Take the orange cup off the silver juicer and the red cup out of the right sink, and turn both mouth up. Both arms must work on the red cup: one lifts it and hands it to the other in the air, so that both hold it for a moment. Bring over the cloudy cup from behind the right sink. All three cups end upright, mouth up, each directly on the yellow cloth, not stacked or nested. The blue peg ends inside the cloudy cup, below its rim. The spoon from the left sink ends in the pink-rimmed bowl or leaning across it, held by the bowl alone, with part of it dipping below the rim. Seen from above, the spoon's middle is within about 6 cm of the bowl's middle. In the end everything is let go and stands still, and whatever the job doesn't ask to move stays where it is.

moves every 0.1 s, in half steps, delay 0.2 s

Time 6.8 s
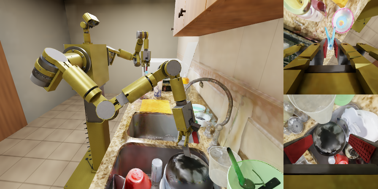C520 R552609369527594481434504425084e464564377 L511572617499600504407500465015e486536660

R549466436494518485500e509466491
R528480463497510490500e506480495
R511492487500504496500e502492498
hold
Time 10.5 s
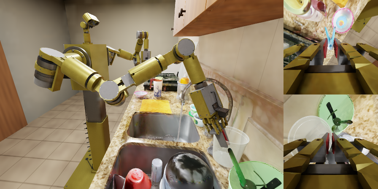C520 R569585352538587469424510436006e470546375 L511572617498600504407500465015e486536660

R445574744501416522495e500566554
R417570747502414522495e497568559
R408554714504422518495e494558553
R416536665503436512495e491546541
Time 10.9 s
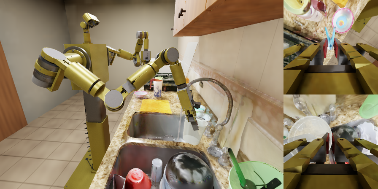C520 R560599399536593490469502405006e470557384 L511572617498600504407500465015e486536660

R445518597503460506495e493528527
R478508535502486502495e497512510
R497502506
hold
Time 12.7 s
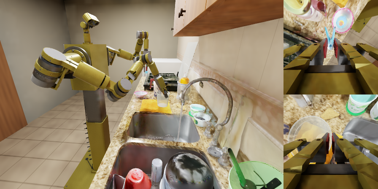C520 R549602510543587526532513406006e475555427 L511572617498600504407500465015e486536660

R500512500500500500507
R500524500
R498520500
R500514498
R500514500
R500512500e493518505
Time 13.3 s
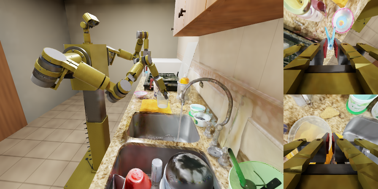C520 R549605510543586526532513406006e474557427 L511572617498600504407500465015e486536660

R500510500e491518507
R498510502
R498508502
R498504500500500498523
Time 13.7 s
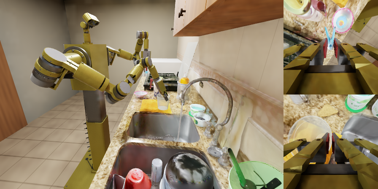C520 R549608509543587525531512406006e473560427 L511572617498600504407500465015e486536660

R500502500500500498523
R500502500500498500518
hold
hold
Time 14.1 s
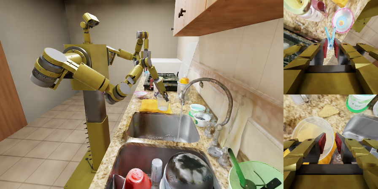C520 R549608509544586526531512406026e473561427 L511572617498600504407500465015e486536660

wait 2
R500470500
R500440500
R502412502500500500540
R500394502500500500540
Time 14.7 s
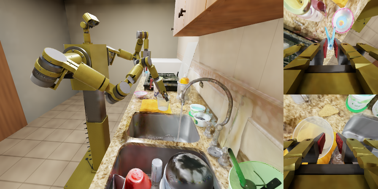C520 R549606509543587525532512406028e474558427 L511572617498600504407500465015e486536660

R500434504500500498540
R502484502500500498525
R500500500500500500513
R500500500500500500505
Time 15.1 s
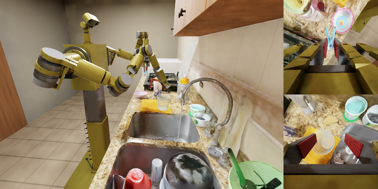C520 R550589509544586526531512406073e476549430 L511572617498600504407500465015e486536660

hold
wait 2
R503516470499504506500e501508488
R505558387494514519500e501528454
R498606287488524536500e496550414
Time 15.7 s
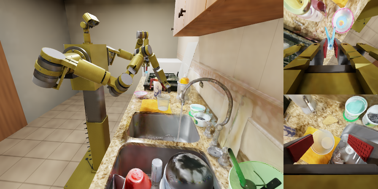C520 R549590509543586525531512406081e476550428 L511572617498600504407500465015e486536660

R468638206484534550500e484566381
R473584316491522531500e487542425
R448576309493520531500e476542416
R387598211490530551500e457558374
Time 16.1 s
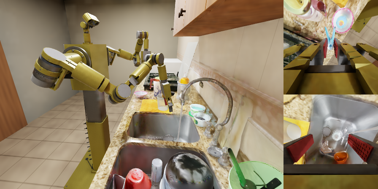C520 R546611465522597511511509401081e474560411 L511572617498600504407500465015e486536660

R422560314494522533500e468534417
R411540333497518530500e463528422
R363540284497522541500e446532399
R367526306496522535500e445526406
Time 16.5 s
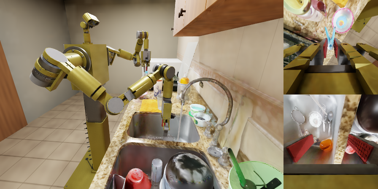C520 R528626421496600505494504400081e467568392 L511572617498600504407500465015e486536660

R419508388498514520500e463512444
R469502459501506508500e486504480
R495500493
hold
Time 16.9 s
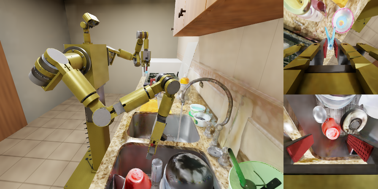C520 R507630388476597504481500402081e459572377 L511572617498600504407500465015e486536660

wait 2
L503502492e504502496
L517504470496498500500e512504483
L534508442490496501500e524508463
L549512414486496504500e534512444
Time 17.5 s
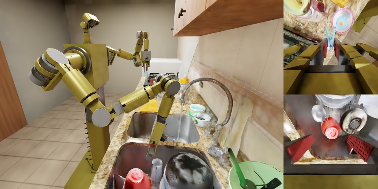C520 R507630388476597504481500402081e459572377 L512572616498600503407500464015e488536658

L558516393486494504500e540512425
L564518372486492504500e542510409
L564522358487494506500e540506395
L563526348491494505500e537504381
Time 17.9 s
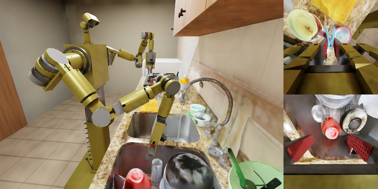C520 R507630388476597504481500402081e459572377 L523575596496600493409494460015e494538645

L557530343494494503500e530498374
L549532347498494500500e520494373
L538532353502498496500e510490372
L524530358505500493500e500486373
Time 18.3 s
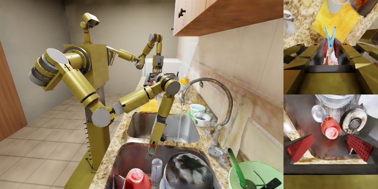C520 R507630388476597505481500402081e459572377 L535580568494599487411489456015e501539624

L518528373507500493500e490482378
L511524388507502493500e484480391
L507520407509502491500e479480406
L504514427509502491500e479484424
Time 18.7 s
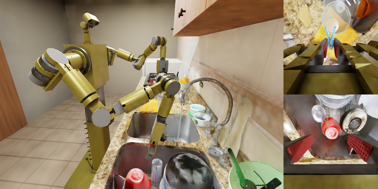C520 R507630388476597505481500402081e459572377 L543588536499600491412495454015e501536595

L500510448505502493500e484488445
L496504468504502496500e491494471
L499500488e497496488
hold
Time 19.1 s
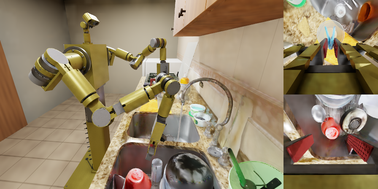C520 R507630388476597505481500402081e459572377 L543590521505600496411502455015e497532580

hold
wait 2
L502512500
L502524498
L502530496
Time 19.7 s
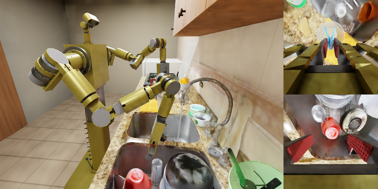C520 R507630388476597505481500402081e459572377 L544591521505600496411503455015e497532579

L502518498
L502518500
L502526500
L500530500
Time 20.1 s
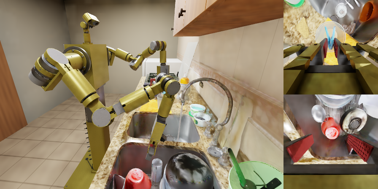C520 R507630388476597505481500402081e459572377 L544595520505600496411503455015e497535579

L500528500e503508510
L502528500e503508510
L502520502
L500522500
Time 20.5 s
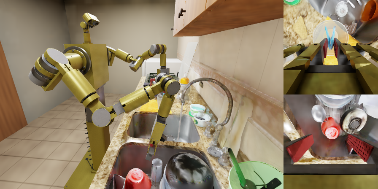C520 R507630388476597505481500402081e459572377 L545601520505600496411503455015e497537580

L500526500
L500528500
L502528500
L502528500
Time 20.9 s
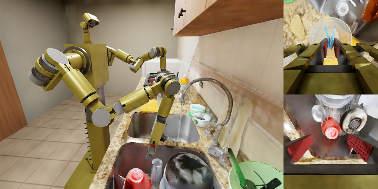C520 R507630388476597505481500402081e459572377 L545606520505600496411503455015e497540581

L500522500
L500522500
L502526500
L500528500
